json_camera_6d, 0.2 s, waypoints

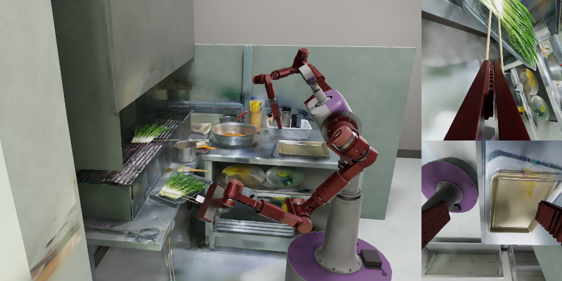R 421 -98 2281, 30 90 31, 8 -35 93, 92. L -46 289 1716, -39 15 91, 39 -87 31, 0. Base. Camera 897, 0 -94 -34
{"right": {"position": [0.421, -0.098, 2.281], "rotation": [-0.951, 0.253, 0.180, 0.084, -0.347, 0.934], "gripper": 0.092}, "left": {"position": [-0.046, 0.289, 1.716], "rotation": [-0.833, -0.477, -0.280, 0.389, -0.866, 0.315], "gripper": 0.000}, "base": [0.000, 0.000, 0.000]}

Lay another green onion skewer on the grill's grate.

{"right": {"position": [0.420, -0.098, 2.281], "rotation": [-0.951, 0.251, 0.179, 0.084, -0.347, 0.934], "gripper": 0.092}, "left": {"position": [-0.028, 0.245, 1.706], "rotation": [-0.830, -0.499, -0.249, 0.419, -0.852, 0.313], "gripper": 0.000}, "base": [0.000, 0.000, 0.000]}
